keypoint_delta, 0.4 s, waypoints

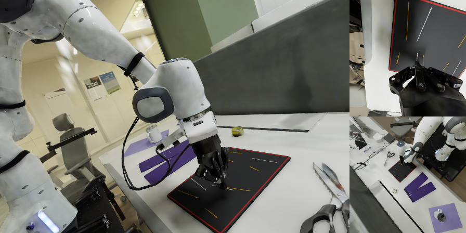R 15 309 434, 2 100 1, 72 -2 69, 0. Camera 353, -8 20 98, 93 37 0

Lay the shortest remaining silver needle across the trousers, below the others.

R489487504499499500493500493
